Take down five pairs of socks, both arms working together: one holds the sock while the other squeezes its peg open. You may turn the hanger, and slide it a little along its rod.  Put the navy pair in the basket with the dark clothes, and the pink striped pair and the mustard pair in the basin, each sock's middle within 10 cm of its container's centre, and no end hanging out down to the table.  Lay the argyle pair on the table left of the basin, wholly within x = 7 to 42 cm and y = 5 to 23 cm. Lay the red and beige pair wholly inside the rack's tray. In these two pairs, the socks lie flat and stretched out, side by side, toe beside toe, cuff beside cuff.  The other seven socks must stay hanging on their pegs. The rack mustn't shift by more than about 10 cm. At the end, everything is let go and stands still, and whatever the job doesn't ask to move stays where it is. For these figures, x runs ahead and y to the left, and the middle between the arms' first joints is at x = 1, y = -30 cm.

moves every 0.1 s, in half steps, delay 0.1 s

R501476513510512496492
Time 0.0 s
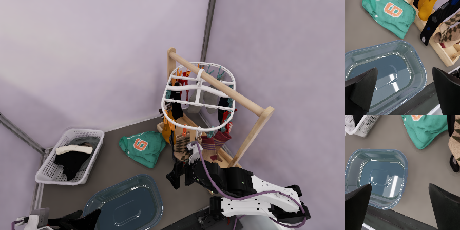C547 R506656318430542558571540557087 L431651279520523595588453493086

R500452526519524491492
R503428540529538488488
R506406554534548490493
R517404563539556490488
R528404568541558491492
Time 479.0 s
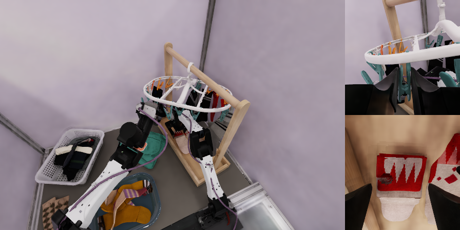C547 R513718409487597520586501551085 L486611373533467588594519472017

R499452491510498506500
R498474495505498504500
R501486492
R501484492
R501484492
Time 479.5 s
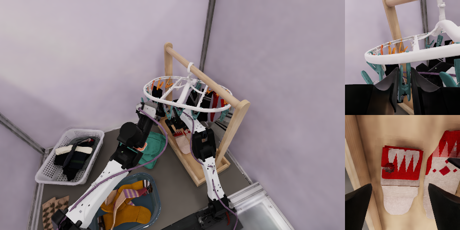C547 R512712409485596525586500552085 L486611373533467588594519472017

R501486492
R500484494
R499484497
R500490500
hold
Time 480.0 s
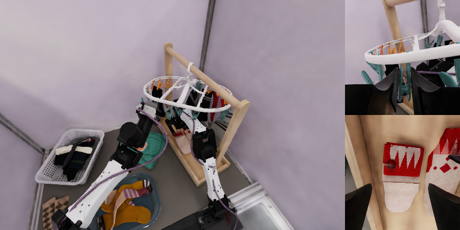C547 R512709408484595525586501552085 L486611373533467588594519472017

R503504499
R501506498
R500504500
hold
hold
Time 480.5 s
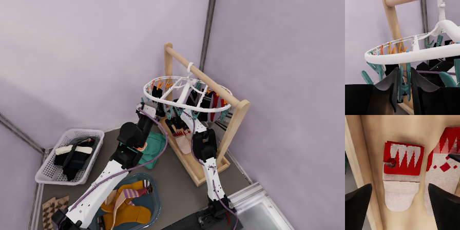C547 R513710408484595525585501552085 L486611373533467588594519472017

hold
R500502489511500489495
R500502478524500480495
R503500471531502472492
R496484488540500471492
R492478508542502476492
R503484519534506482492
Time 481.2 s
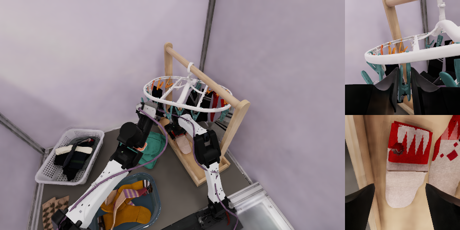C547 R512711399494594534582486555074 L486611373533467588594519472017

R510492517527508481492
R512494512526508480492
R509496499526506480492
R504490495528506479494
R503486503524506484500
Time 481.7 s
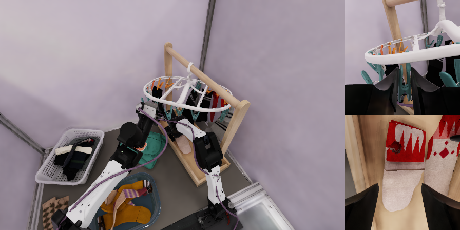C547 R513712398502590544580472553061 L486611373533467588594519472017

R504484512520508489500
R508486516516508494500
R510490513511508494500
R510492508509508495500
R508492508509506495500
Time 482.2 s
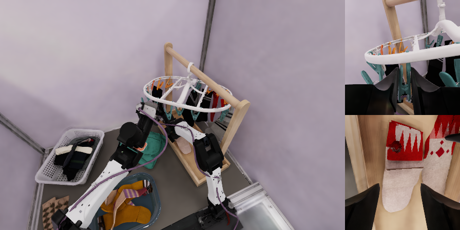C547 R513711398505587549579466551061 L486611373533467588594519472017

R506494507506506496500
R503496503505504498500
hold
hold
hold
